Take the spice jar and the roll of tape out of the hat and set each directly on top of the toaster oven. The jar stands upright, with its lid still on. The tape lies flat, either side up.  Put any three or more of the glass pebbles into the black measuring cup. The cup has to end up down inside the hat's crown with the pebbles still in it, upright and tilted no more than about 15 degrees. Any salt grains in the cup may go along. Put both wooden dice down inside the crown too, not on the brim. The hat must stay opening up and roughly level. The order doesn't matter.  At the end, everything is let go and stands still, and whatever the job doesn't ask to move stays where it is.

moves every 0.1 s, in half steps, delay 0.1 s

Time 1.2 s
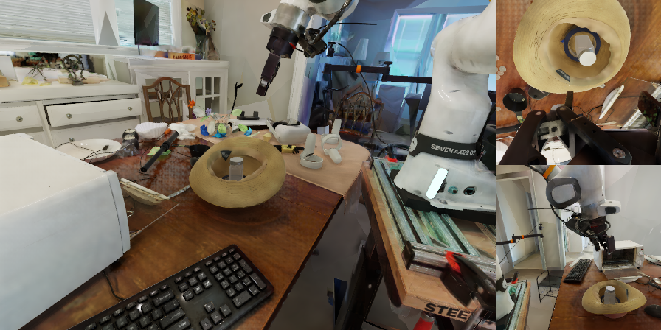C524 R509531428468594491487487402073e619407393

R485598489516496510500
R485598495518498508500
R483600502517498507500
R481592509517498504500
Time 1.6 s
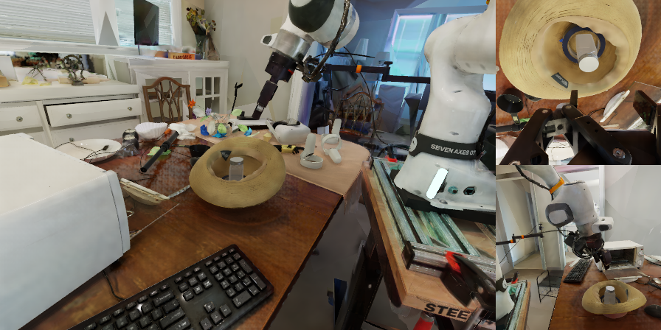C524 R508545424462593497488492401068e606408394

R477574513514496504500e373532468
R468574515514496504500e370540468
R466556516513496502500
R465556518513496502500
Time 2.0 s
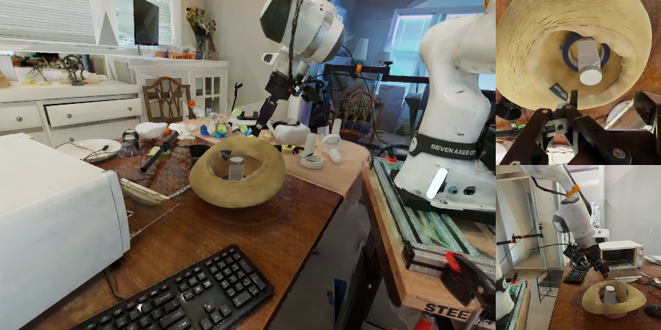C524 R508556423461592500488495401068e592411391

R465554515510496502500
R467552511507496502500
R468546509505496503500
R470540508
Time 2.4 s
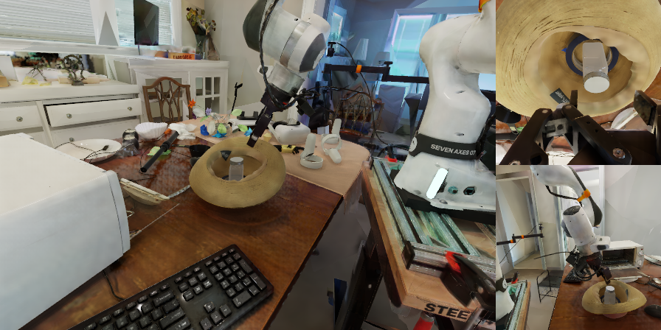C524 R505563424460592503488498401068e580415388

R473532508
R474524510
R477520510
R481514509
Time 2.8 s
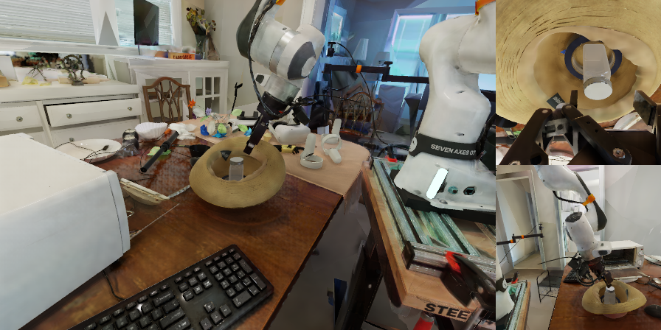C524 R503568424460592504489499401068e574419387

R490508506503498500500
R497504503502498499500
hold
R497498503
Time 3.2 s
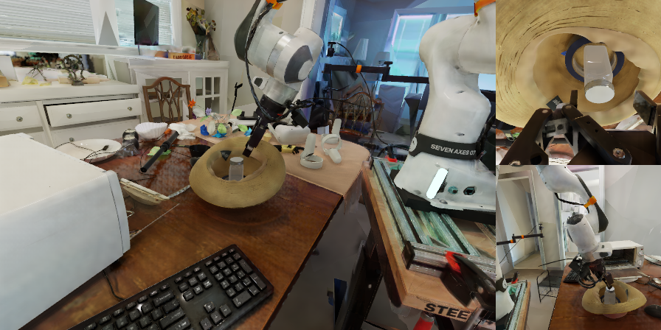C524 R503570424461592504489499401068e572420386

R497496503
R497496503
R497498503
R497498503
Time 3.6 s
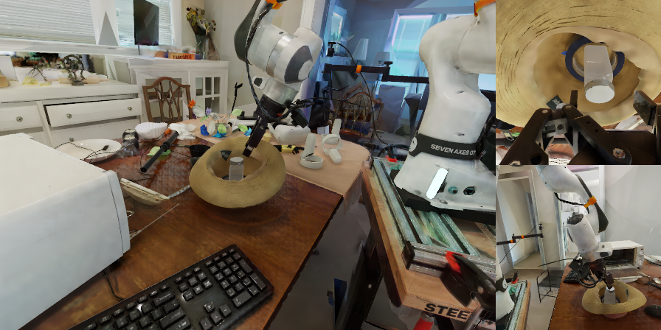C524 R503570424461592504490500401068e572420386

hold
hold
hold
hold
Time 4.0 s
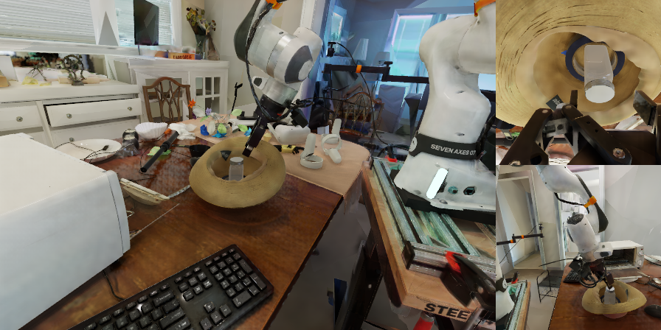C524 R503570424461592504490500401068e572420386

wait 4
R491508502
R484516503503500503500
R474542504
R469564504
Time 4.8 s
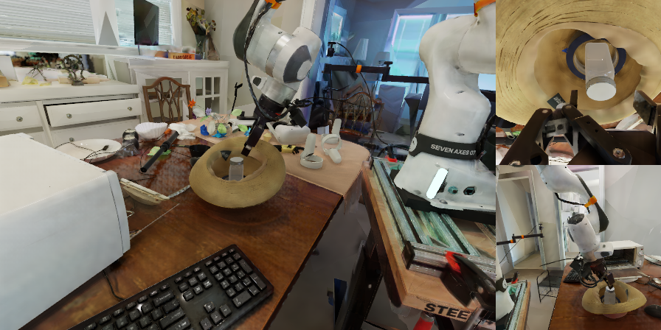C524 R501570425460592504489500401068e571421386

R467578505
R470578505
R474570507503494500500
R476556506504494502500
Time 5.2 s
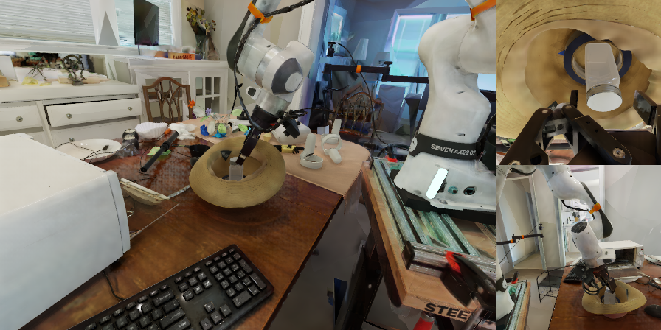C524 R498579425460592504488499401068e564426384

R480544504503496503500
R483534505
R486528502
R486526502
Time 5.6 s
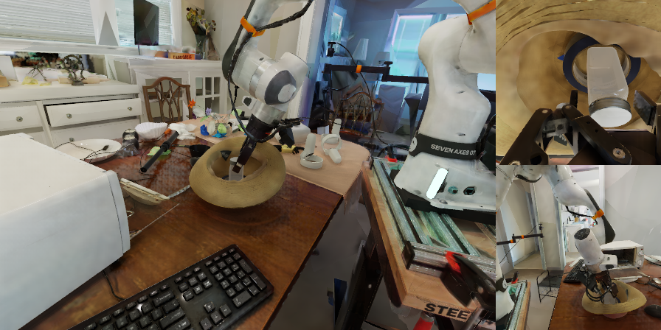C524 R496585425460592504489500401068e558432382

R494518500500496500500
R503510497500496497500
R506506495
R506504495
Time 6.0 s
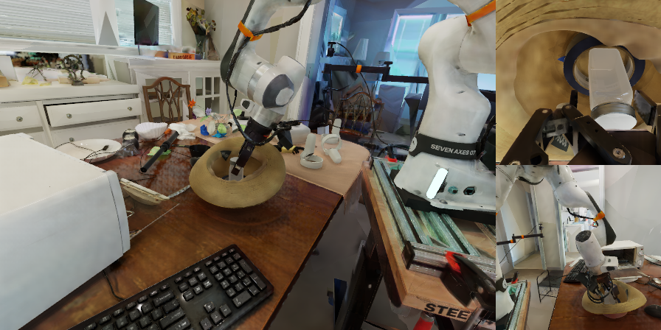C524 R495586426461592504489500401068e557433382

R506504495
R506504495499498498460
R506504495499498498460
R506504495499500498460
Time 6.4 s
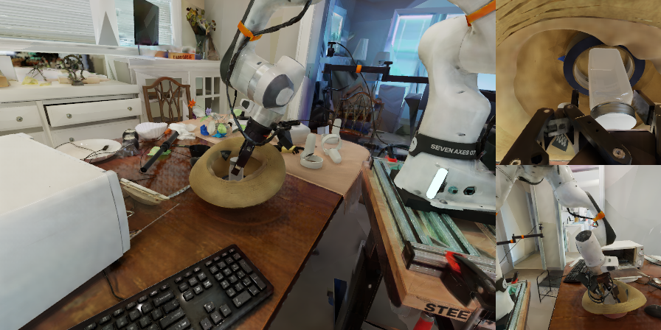C524 R495586425461592504490500400061e557433382

R506502498499500498460
R504500499500500500460
R504500499500500500460
R504500499500500500460
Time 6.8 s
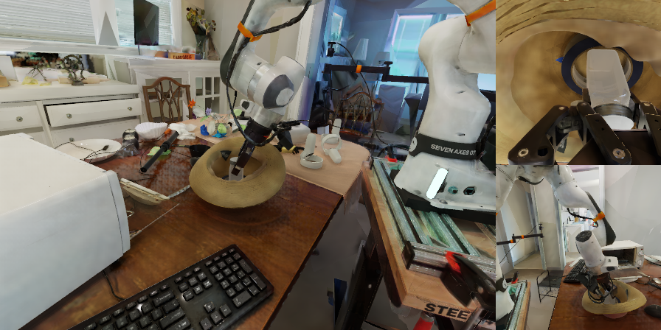C524 R495587425461592503491500400043e557433382

R504500499500500500460
R504500499
R504500499
R504500499
R504500499
R504500499
R504500499
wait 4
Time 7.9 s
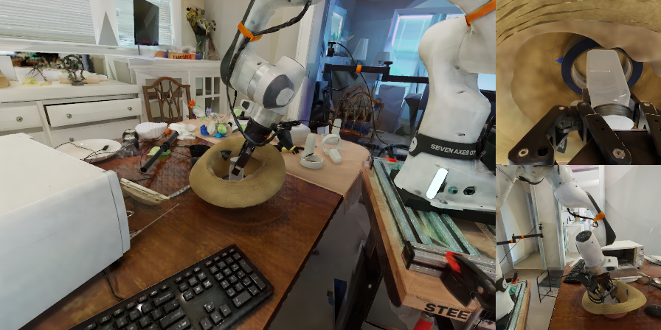C524 R496587425461592504490500400043e557433383

R509486498500500497490
R514470495499500496490
R513452497
R502436499
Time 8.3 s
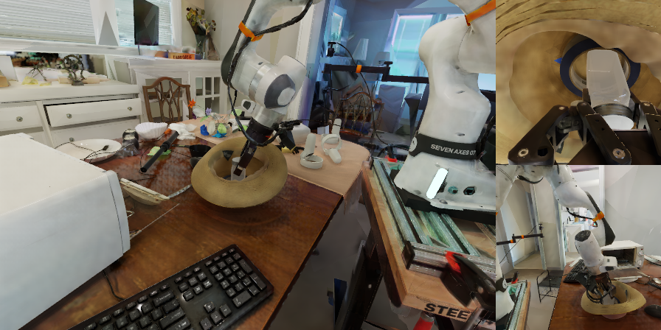C524 R498586425463593504491500400043e558432383

R482396495
R468366488
R447350470497502505490
R432344456497502508490
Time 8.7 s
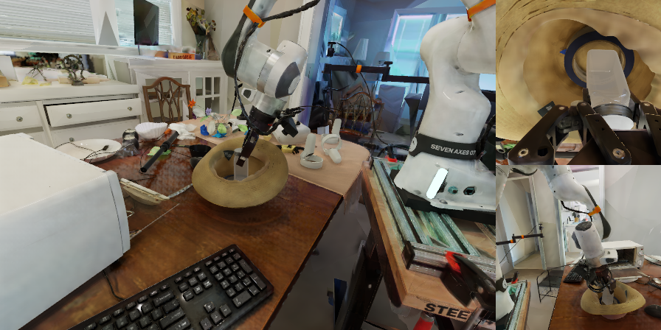C524 R498576425466594504492502400043e565425386

R424370441498502510490
R425398436498504510490
R428424436498504507490
R426444440498506504490
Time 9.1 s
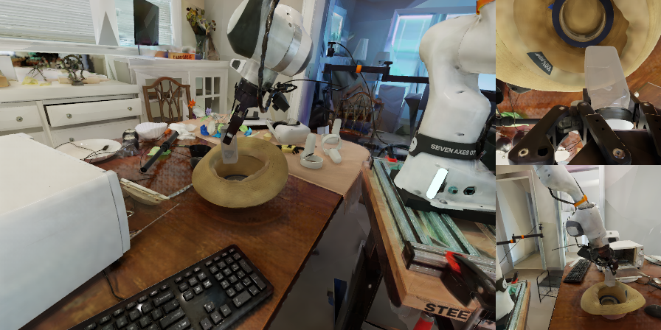C524 R487559418462592504493502400042e576417385

R423454443498506504490
R419458444498504504490
R412458442
R404458443
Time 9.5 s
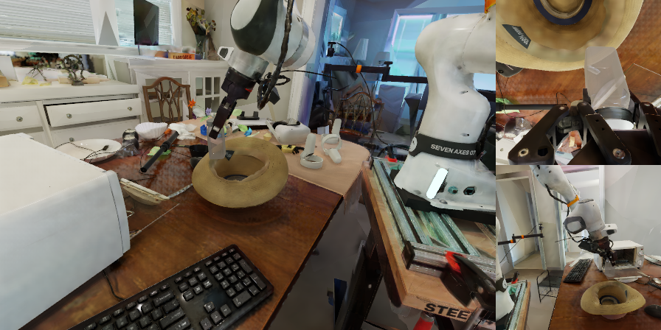C524 R479553410460592505493502400042e578416381

R401462446
R399466445498504501490
R397468447
R397468447503504500490
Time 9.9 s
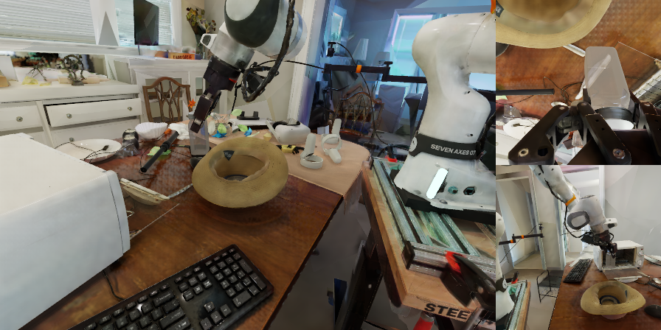C524 R468547401458591503493500400042e578417377

R397468447
R396466445504502502490
R397466444
R397464444
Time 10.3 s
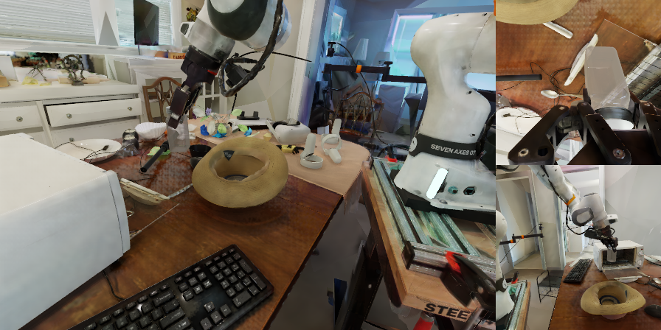C524 R457542393457590503494500400042e575420371

R397464444
R397464444506502500490
R396462442506502500490
R396462442507502502490
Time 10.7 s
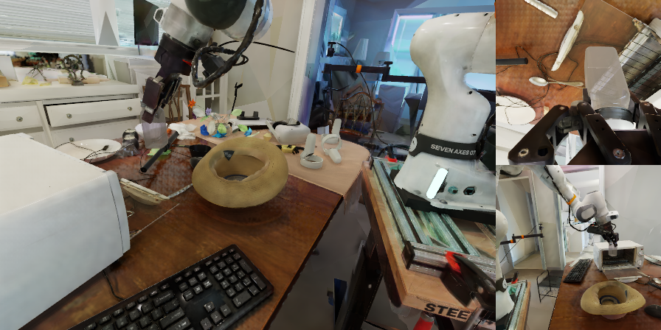C524 R446538385456590502494500400042e572423366

R397464441507502502490
R397462441508504501490e459550459
R398462438507504499490e457554463
R399462440507504499490
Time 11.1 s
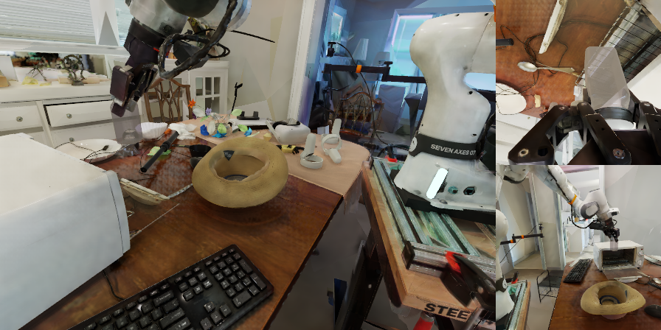C524 R435533377455589503495500400042e568428362

R399464440506502500490
R399466440506502500490
R399468440506502500490
R398468435507502502490
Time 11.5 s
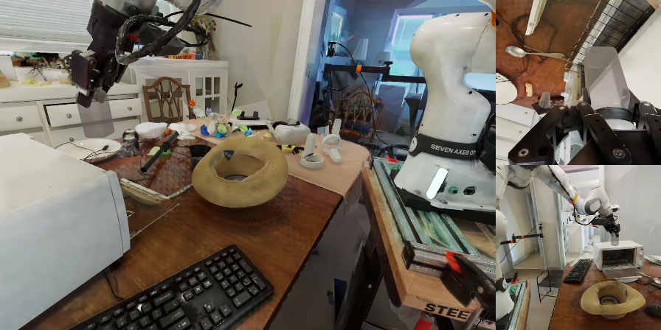C524 R424528370454589503495501400042e564433359

R396470434507502502490
R398472433507502502490
R398494433507502502490
R403514439507502505490
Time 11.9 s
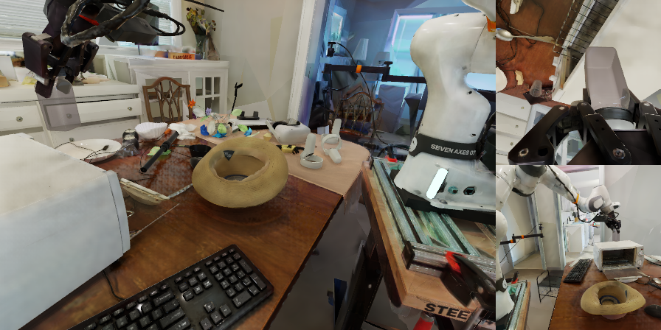C524 R412523362452588503495500400042e558440357

R411530445507502505490
R429532453507504505490
R450538461507502502490
R467536465
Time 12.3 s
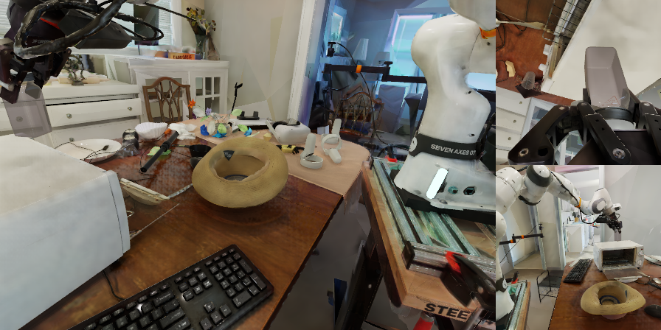C524 R403526358450586504495501400042e552450356

R478532469
R482528471
R483522472
R483518472
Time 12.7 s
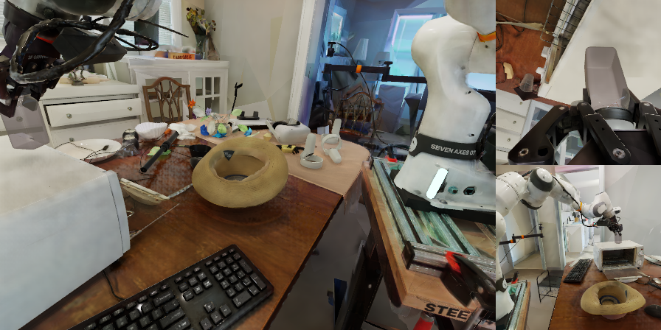C524 R401531357450587505495503400042e549454356

R483516472
R489510472502502499490
R496506471
R496502471
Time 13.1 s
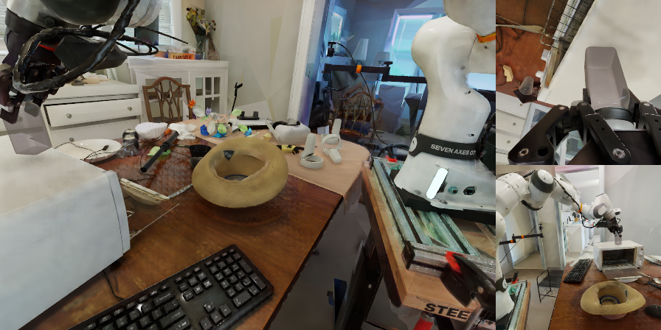C524 R401534358451587505495503400042e549456356

R496500471
R496500471
R496500471
R496500474
R495502483
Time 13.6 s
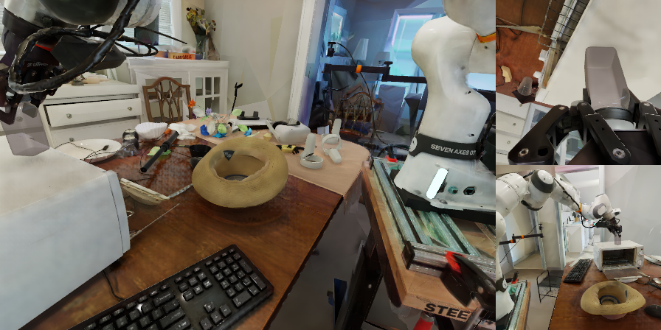C524 R401534356451587505494502400042e549456356

R496502493
R497502503
R498500510
R498498510
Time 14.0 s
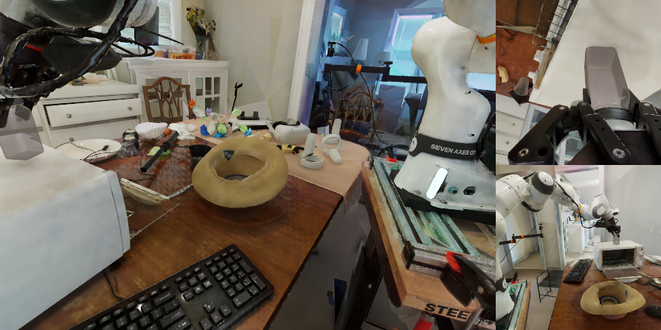C524 R401534353451587505494503400042e549457355

R500498506
hold
hold
hold
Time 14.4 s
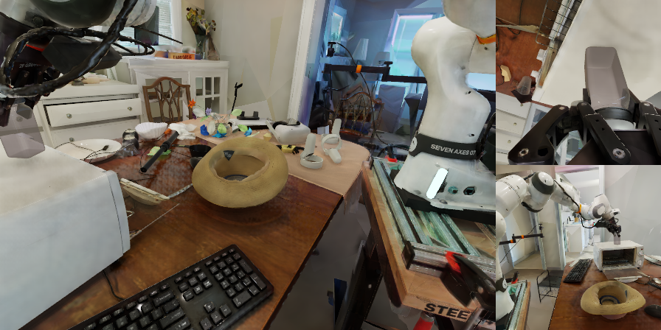C524 R400534354451587506494504400042e548458355

R499504498
R494510500
R494514500
R494518500
R494518500
R496518498
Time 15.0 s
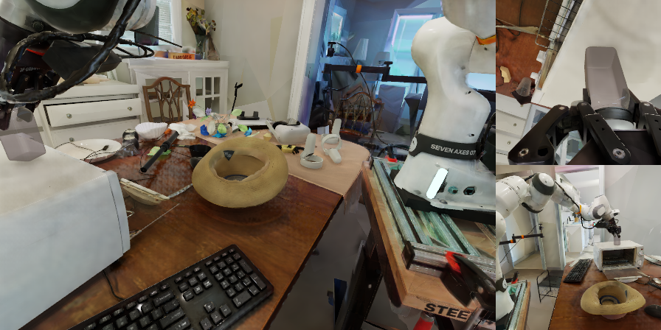C524 R400536354452587507494504400042e548459355

R496516498
R496520498
R496526498
R496530498
R497534500
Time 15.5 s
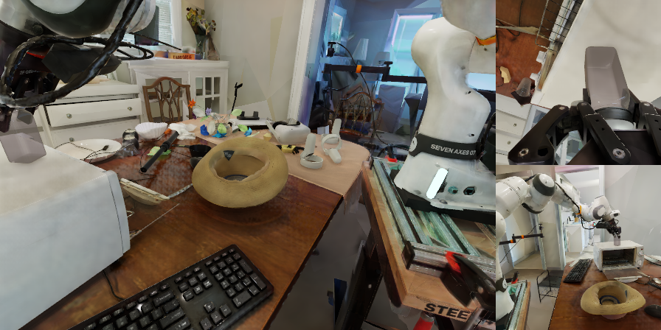C524 R400536354452587507494505400042e548459355

R500500500500500500490
hold
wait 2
R500500500500500500530
R500500500500500500530
